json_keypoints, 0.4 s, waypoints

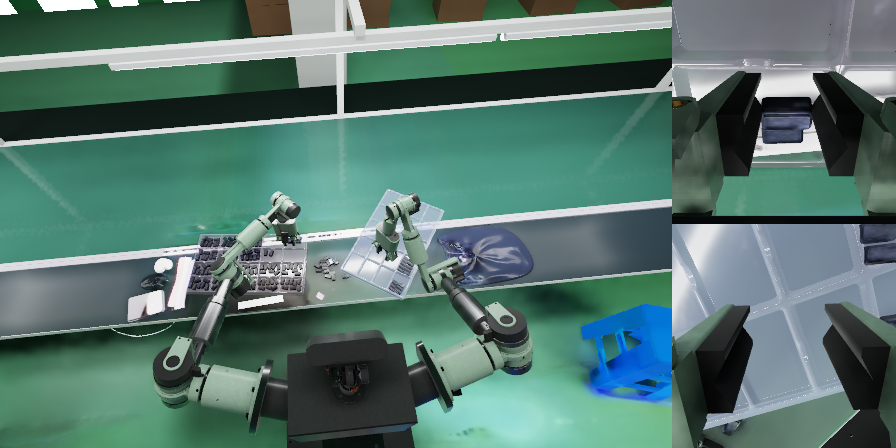R 496 -208 112, 8 -2 -100, -80 -60 -5, 37. L 636 183 47, 5 0 -100, 11 99 0, 25. Camera -186 23 1361, 56 -3 -83, -10 -100 -3
{"right": {"points": [486.6, -205.5, 231.1, 518.8, -190.6, 113.1, 473.5, -224.5, 110.0]}, "left": {"points": [629.7, 183.4, 167.1, 638.5, 205.6, 47.4, 633.6, 160.6, 47.2]}}

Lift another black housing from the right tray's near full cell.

{"right": {"points": [403.0, -275.4, 176.7, 427.7, -266.2, 56.2, 386.5, -306.4, 58.4]}, "left": {"points": [629.7, 183.4, 167.1, 638.3, 203.4, 47.4, 633.9, 162.8, 47.2]}}
